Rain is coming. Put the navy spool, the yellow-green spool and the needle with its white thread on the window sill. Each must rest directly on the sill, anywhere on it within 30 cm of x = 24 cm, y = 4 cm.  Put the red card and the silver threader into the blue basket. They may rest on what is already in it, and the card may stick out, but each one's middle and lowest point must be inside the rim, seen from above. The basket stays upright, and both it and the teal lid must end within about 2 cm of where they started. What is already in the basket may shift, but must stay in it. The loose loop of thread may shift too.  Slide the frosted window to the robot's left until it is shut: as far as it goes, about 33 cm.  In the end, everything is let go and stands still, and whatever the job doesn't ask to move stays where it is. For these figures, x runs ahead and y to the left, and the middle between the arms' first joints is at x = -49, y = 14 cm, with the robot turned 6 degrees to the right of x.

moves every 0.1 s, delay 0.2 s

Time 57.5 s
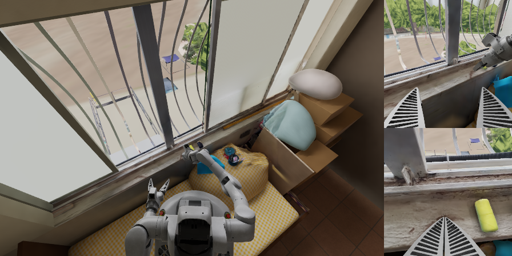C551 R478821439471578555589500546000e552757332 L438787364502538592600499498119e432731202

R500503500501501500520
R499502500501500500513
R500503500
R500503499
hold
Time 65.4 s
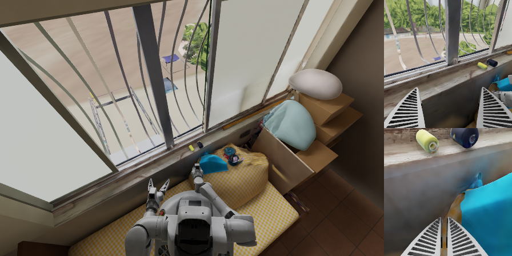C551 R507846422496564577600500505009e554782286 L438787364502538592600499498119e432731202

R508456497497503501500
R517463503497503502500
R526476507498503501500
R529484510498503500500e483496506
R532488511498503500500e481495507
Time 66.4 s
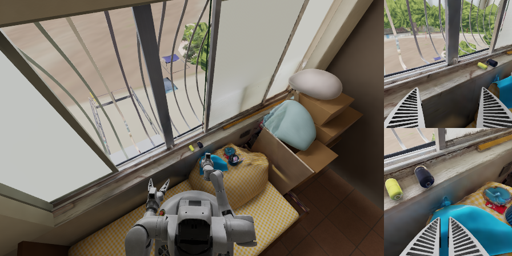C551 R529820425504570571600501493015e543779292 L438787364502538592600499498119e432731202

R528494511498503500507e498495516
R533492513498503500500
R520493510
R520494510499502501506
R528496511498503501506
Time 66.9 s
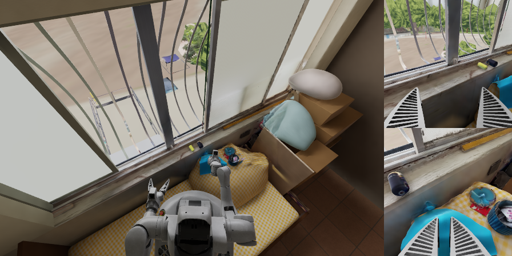C551 R546818429508573568599501487022e545777299 L438787364502538592600499498119e432731202

R533496513498504501500
R520496509
R521499509498504500500
R527503510496506500500
R533502512496507500500
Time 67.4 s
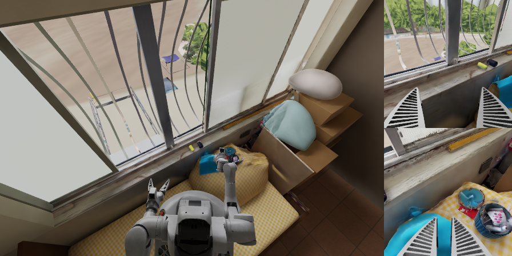C551 R559818432510576565598502482027e548775306 L438787364502538592600499498119e432731202

R531505512495508501500
R530508512495509501500
R523507511495507501500
R513501509498505501500
R511500508499504500500
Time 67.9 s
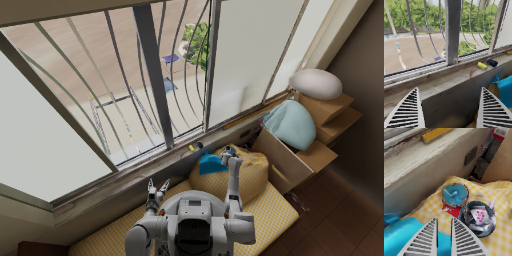C551 R573823435517581556595501470027e551771315 L438787364502538592600499498119e432731202

R512503507498505500500
R514503508498505501500e493489514
R510500508499504501500e492490512
R501500507
R502500505499501501500
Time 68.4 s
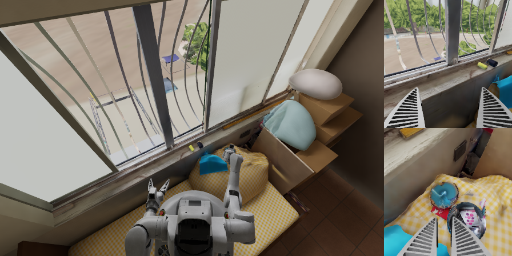C551 R582826436522584550592499461027e550766322 L438787364502538592600499498119e432731202

R506499505499502500500
R506498506
R505499505500502500500
R506499505500503500500e493493507
R504497505e492493506
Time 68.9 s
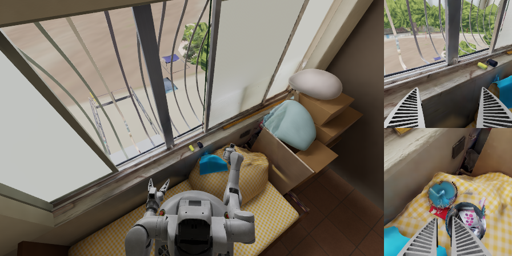C551 R583828437521586547591499459027e550764325 L438787364502538592600499498119e432731202

R494496506
R497497504
R499497503
R499497503
R499497503
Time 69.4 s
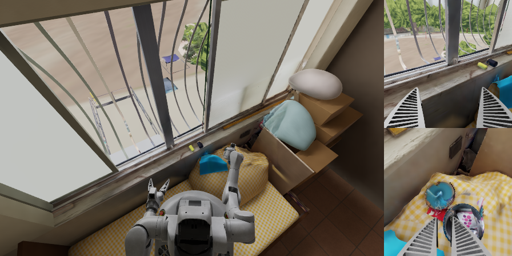C551 R585828438523586546590499457027e548762326 L438787364502538592600499498119e432731202

R499498502
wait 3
R500509500
R500516500
R501518499
R501516498
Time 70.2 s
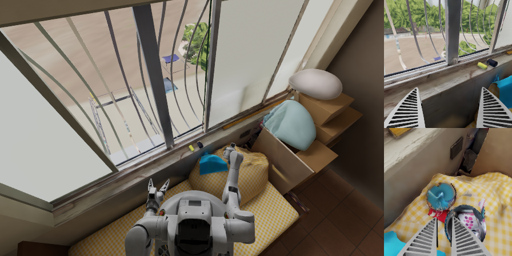C551 R585829439522586547590500457027e549762326 L438787364502538592600499498119e432731202

R501514498
R500512497
R500511497
R500507498500500500495
R500504498500500500495
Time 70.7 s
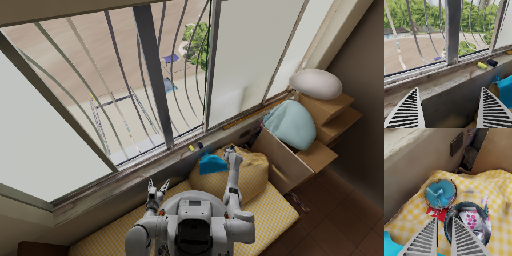C551 R585835439522586546590500457027e550764324 L438787364502538592600499498119e432731202

R500503499500500500492
R500502499500500500492
R500502499499500499492
R500502499499500499494
R499500500500500500495
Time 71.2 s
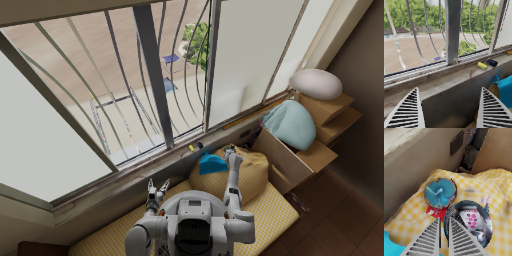C551 R585836438522586546590500457014e550764324 L438787364502538592600499498119e432731202

R500498501501500500495
R500499501500500500495
R499502499500500500495
R499501500500500500495
R500501500500500500496
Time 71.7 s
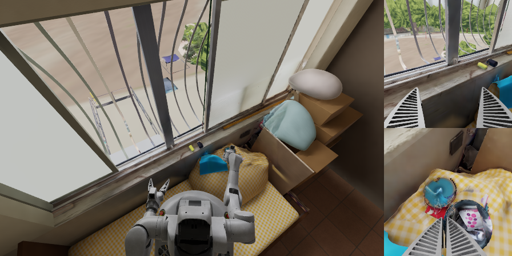C551 R585836438523586546590500457005e550765324 L438787364502538592600499498119e432731202

R499500497500500500506
R499500495
R499501495
R499502494
R499501493
R500501493
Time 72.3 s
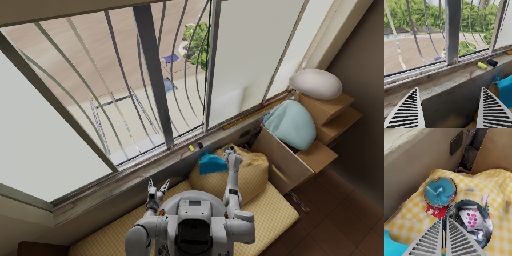C551 R585836438523585547590500457005e550765323 L438787364502538592600499498119e432731202

R501502495499500500519
R502502497499500500519
R501501498499500500513
R501501498
hold
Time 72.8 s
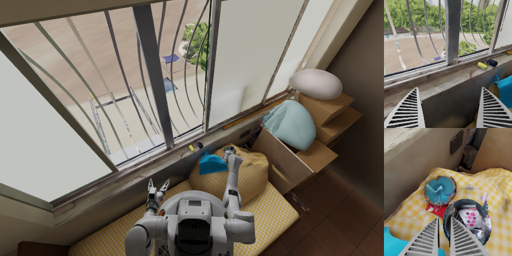C551 R584836436523586546590499457022e549766322 L438787364502538592600499498119e432731202

hold
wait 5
R501482502
R501465504
R500467515503495498523
R503479521504490496523
